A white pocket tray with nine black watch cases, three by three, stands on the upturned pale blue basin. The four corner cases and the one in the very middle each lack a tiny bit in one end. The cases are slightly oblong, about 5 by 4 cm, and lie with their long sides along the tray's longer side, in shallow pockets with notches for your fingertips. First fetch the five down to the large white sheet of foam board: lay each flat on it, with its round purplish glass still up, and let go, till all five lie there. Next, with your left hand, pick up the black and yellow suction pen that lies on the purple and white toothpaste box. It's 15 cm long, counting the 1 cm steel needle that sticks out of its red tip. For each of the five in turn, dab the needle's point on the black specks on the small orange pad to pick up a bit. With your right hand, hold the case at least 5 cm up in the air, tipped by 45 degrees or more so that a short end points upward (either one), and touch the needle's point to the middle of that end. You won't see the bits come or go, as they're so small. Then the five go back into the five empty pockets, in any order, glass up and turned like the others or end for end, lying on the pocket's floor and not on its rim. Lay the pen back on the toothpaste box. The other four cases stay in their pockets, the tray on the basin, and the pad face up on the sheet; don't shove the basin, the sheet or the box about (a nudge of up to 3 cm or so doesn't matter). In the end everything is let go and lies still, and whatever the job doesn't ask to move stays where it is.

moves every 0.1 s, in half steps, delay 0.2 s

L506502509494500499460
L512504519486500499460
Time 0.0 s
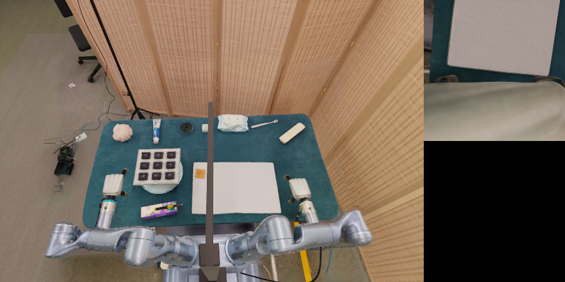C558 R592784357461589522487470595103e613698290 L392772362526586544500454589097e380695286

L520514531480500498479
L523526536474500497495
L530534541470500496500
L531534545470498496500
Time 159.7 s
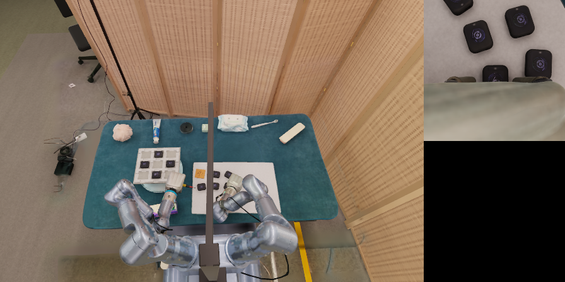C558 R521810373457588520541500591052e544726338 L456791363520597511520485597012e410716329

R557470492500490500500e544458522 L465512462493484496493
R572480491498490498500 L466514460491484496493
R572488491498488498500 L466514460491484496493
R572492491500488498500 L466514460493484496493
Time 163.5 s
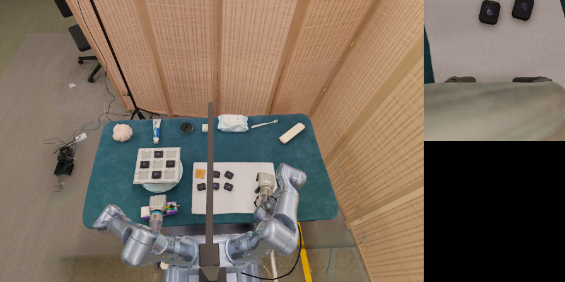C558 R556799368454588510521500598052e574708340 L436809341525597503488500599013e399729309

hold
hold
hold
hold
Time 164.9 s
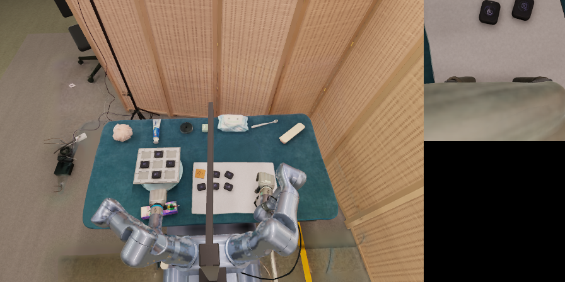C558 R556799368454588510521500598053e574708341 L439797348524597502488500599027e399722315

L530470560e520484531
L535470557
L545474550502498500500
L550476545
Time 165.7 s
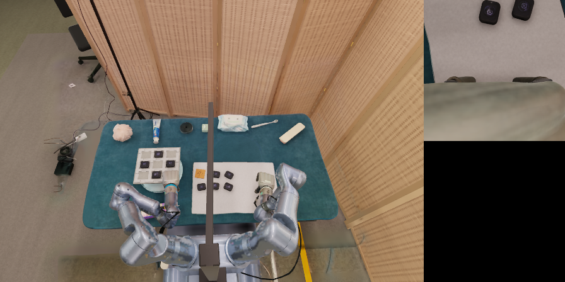C558 R556799368454588510521500598053e574708341 L456789366521598503487500599047e414721328

L556536516
L554540514
L552544513500500502500
L552544513
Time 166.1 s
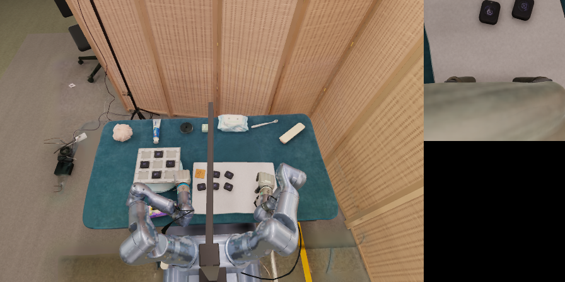C558 R556799368454588510521500598053e574708341 L467796369519598504487499599048e426727330

L533524509
L527522508
L529526510502498502500
L533528507e546502504
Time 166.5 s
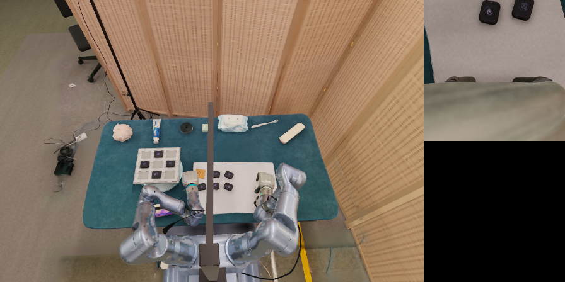C558 R556799368454588510521500598053e574708341 L474803371518598503487499599048e435731330

L520514504e533492509
L509512504
L509516504
L512518502
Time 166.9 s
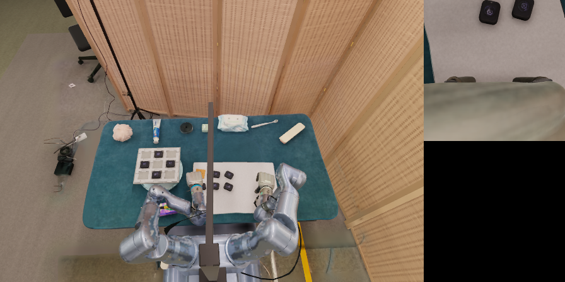C558 R556799368454588510521500598053e574708341 L478807372518598504486499599048e441732330

L511514504
L509512504e523492507
L509510504e525488509
L505510503
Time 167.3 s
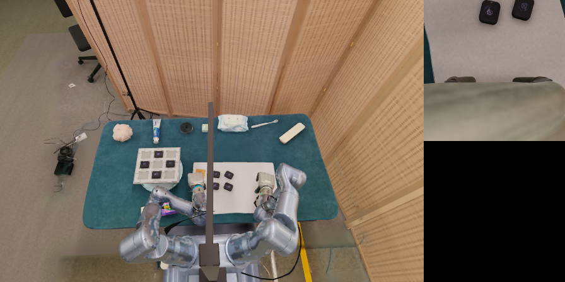C558 R556799368454588510521500598053e574708341 L481811372519598503486499599048e443733330

L505508503
L506506501
hold
hold
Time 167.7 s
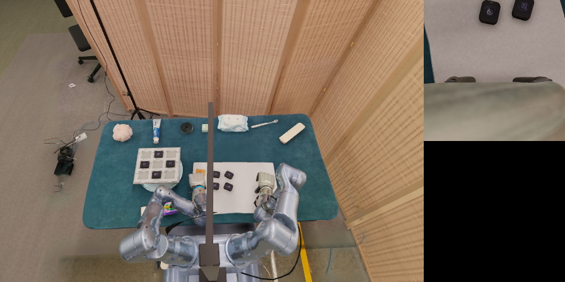C558 R556799368454588510521500598053e574708341 L481813373518598503486499599048e446732330

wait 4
L500504502
L500510502
L500512500
L500512498e516494503
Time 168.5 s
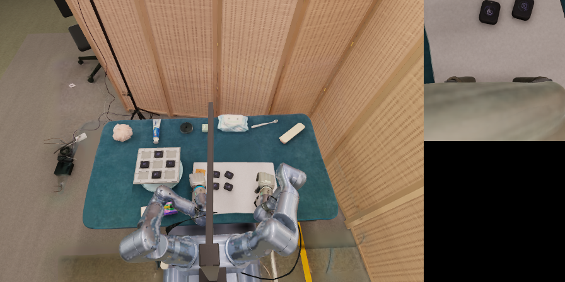C558 R556799368454588510521500598053e574708341 L482814373518598504486499599049e447732330

L500514500e518494504
L500510502
L498508500500500502488
L500506498500500502488
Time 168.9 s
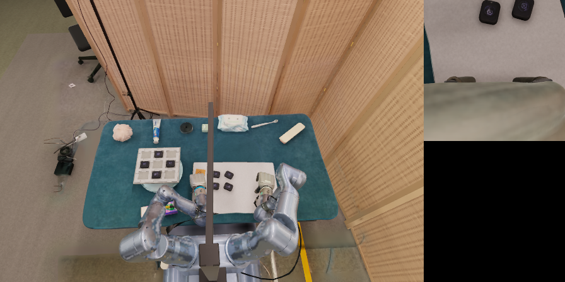C558 R556799368454588510521500598053e574708341 L482816373518598504486499599049e449732330

L500504500
L500504500e513490507
Le511488506
hold
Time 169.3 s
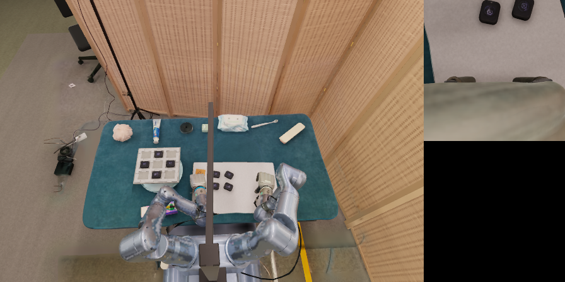C558 R556799368454588510521500598053e574708341 L482817373518598504486499599043e450732330

hold
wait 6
L500504500
hold
hold
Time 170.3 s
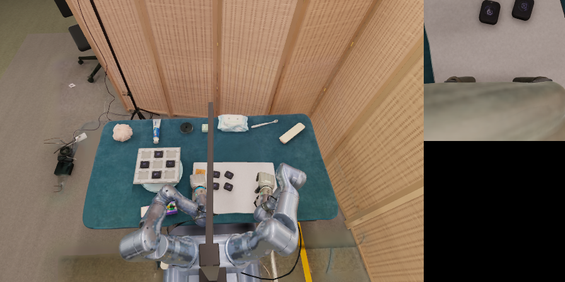C558 R556799368454588510521500598053e574708341 L482817373517598504486498599043e451731330

hold
L502506498
L502506498
L502500498498500498482
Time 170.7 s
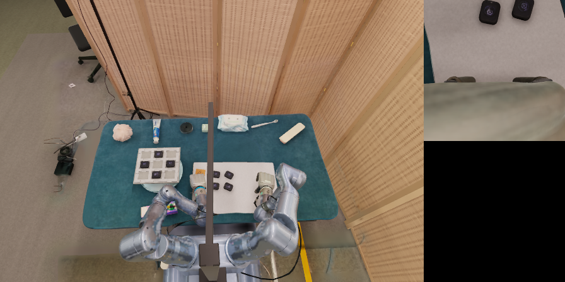C558 R556799368454588510521500598053e574708341 L482817373517599504486498599043e451731330

L500494498498500498482
L500494500500500500488
L500498498500500500488
L502498498500500500488
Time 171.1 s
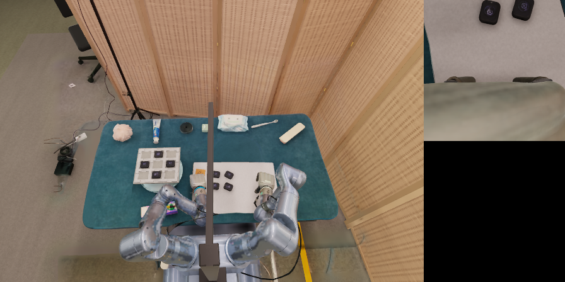C558 R556799368454588510521500598053e574708341 L482817373517598504486499599040e451731331

hold
L502502498
L502506498
L502508500
L500500500
L500500500
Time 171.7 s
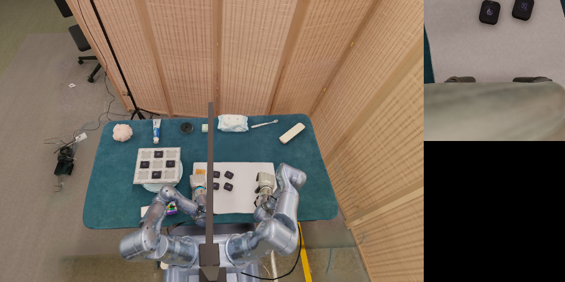C558 R556799368454588510521500598053e574708341 L482817373517599504486498599040e451731330

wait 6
L500494500
L500488500
L498480500
L498474502
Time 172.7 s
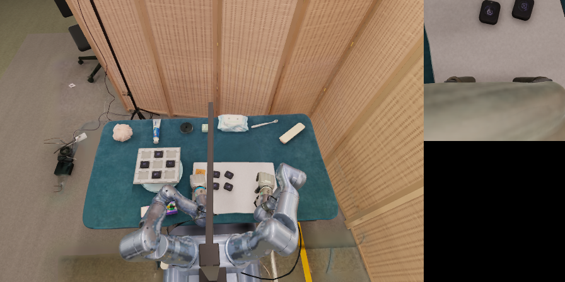C558 R556799368454588510521500598053e574708341 L482817373517598504486499599040e450730331

L495466503e500472520
L493462505e497466522
L482456506502502502490
L474452507502504500490
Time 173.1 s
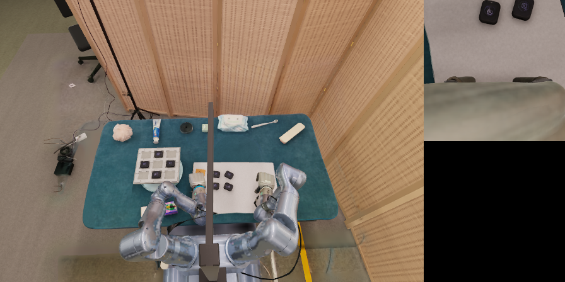C558 R556799368454588510521500598053e574708341 L481811373517598503486499599040e448726334

L463450509500504500490
L455452511500504502490
L450456512502506502490
L448458512
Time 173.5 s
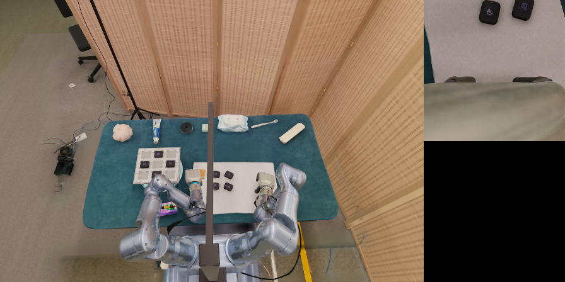C558 R556799368454588510521500598053e574708341 L475801375517598503489499599040e441718338

L447460511500504500490
L446462513500506500490
L444468513500506500490
L442470512500506500490
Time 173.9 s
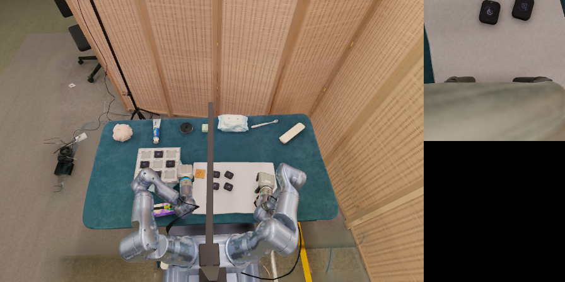C558 R556799368454588510521500598053e574708341 L464793377517599502494499600040e430709340

L440476512500506500490
L438478513500506500490
L441486510500506500490
L449492510
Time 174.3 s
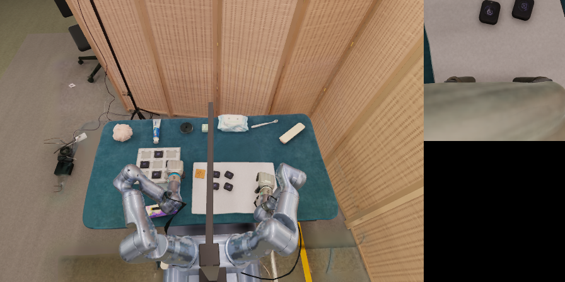C558 R556799368454588510521500598053e574708341 L452788379517599501498499600040e418700338

L460496506500504500490
L470500506
L474506505
L478506506
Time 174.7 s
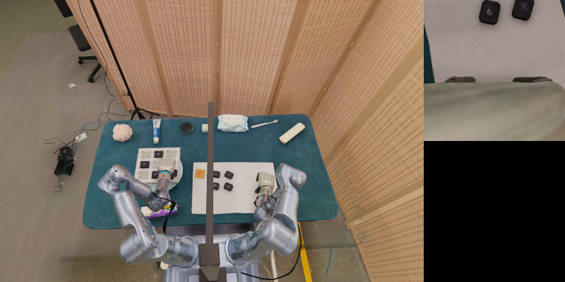C558 R556799368454588510521500598053e574708341 L443787381517599501501499600040e410694334

L480504506502502500490
L487502505
L491508502
L495510503
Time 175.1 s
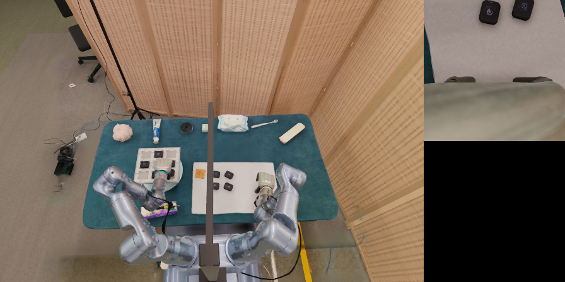C558 R556799368454588510521500598053e574708341 L440788382517599501502498600040e408694333

L498514500
L498512500
L498506500
hold
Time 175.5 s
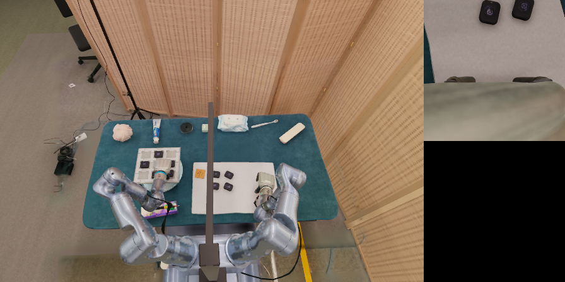C558 R556799368454588510521500598053e574708341 L439790382517599501502498600040e407695332

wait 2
L502506502
L501512504500498500490
L502512502
L500512500
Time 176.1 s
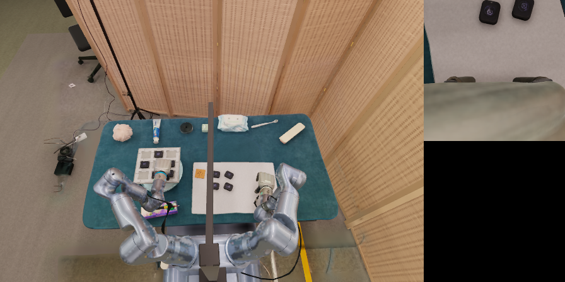C558 R556799368454588510521500598053e574708341 L439792382517599502502498600040e408697332

L500512500
L500510500
L500506500
L500506502
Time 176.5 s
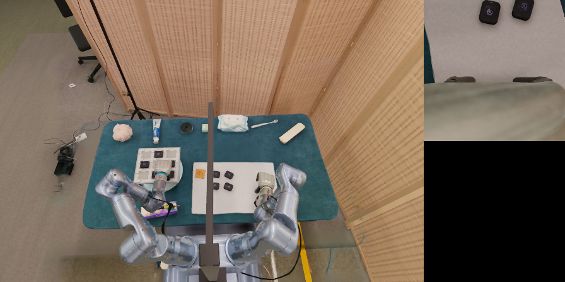C558 R556799368454588510521500598053e574708341 L439794382517599502501498600040e408699333

L500504500
hold
hold
hold
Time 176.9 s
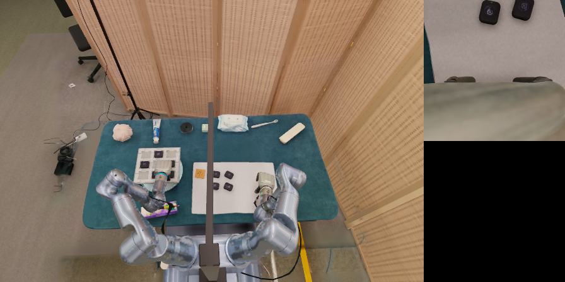C558 R556799368454588510521500598054e574708341 L439795382517599502501498600040e408700333

L500500500500500500514
L500498500500500500505
L500498500500500500515
L500498500498500500513
L500500500500500500507
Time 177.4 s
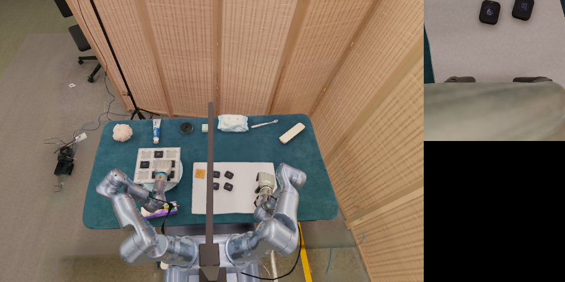C558 R556799368454588510521500598054e574708341 L439795382517599502501498600042e408700333

hold
hold
hold
L500492500
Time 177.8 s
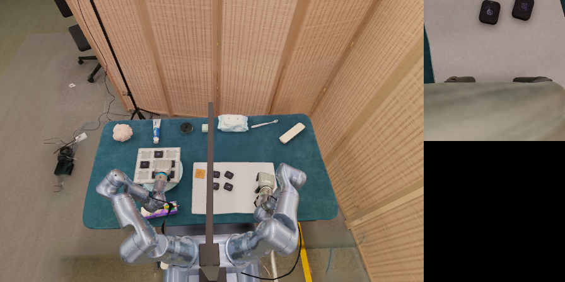C558 R556799368454588510521500598054e574708341 L439794382517599502501498600047e408699333

L500484500
L502472502
L503464503
L524468501
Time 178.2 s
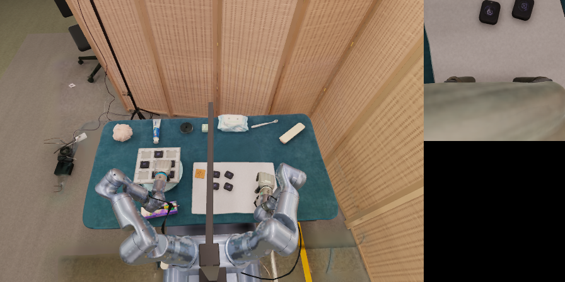C558 R556799368454588510521500598054e574708341 L439792382517598501501499600047e409697333

L543476499500502500500
L560496494500506500500
L565512493
L567524492500504500500
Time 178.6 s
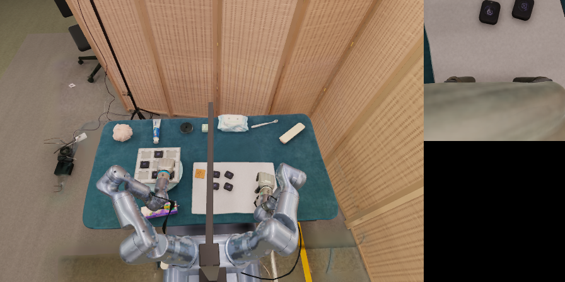C558 R556799368454588510521500598054e574708341 L446788381517599501503499600047e412696335

L564524495500506498500
L562524497
L564522495502504500500
L567522494502506500500
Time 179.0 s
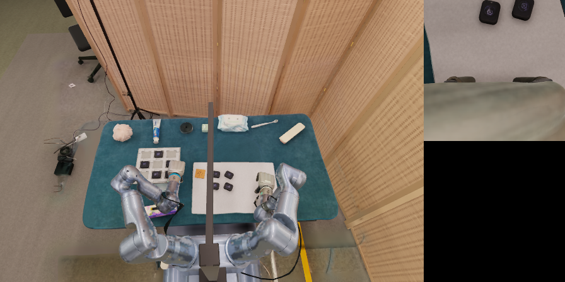C558 R556799368454588510521500598054e574708341 L459793379518598500506499600047e421704338

L565524493
L562524495502504500505
L564524495500506500505
L564524495
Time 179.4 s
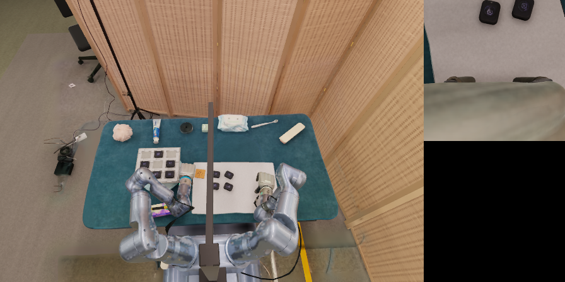C558 R556799368454588510521500598054e574708341 L473799378517598500510499600047e432711340

L565524493500504500500
L565524491502506500500
L563522493
L540514496
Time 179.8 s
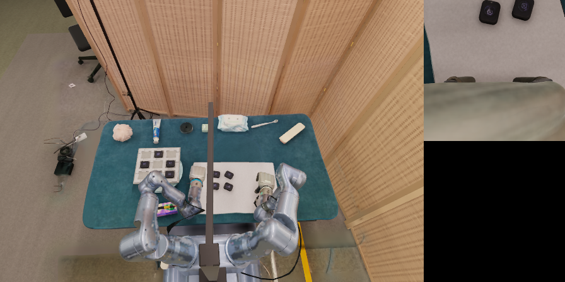C558 R556799368454588510521500598054e574708341 L486804376517599499513499599048e442717339

L531512496500504500500
L531514498
L538516496
L527512498
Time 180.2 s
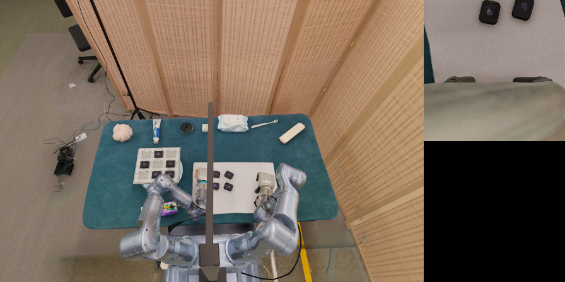C558 R556799368454588510521500598054e574708341 L494807375517599499515499599048e448721337

L518512500500502500500
L512512501
L510510500
L510510500
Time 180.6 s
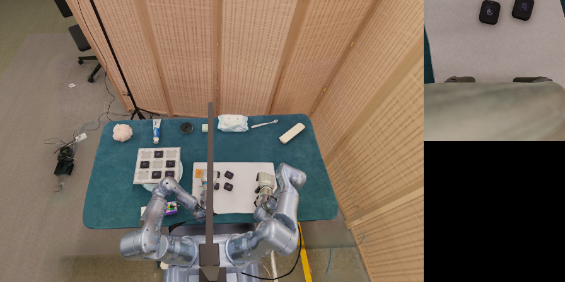C558 R556799368454588510521500598054e574708341 L498810375517598498516499599048e452723336

L510510500
L510510500e521498498
L508508500e521494498
L504504501
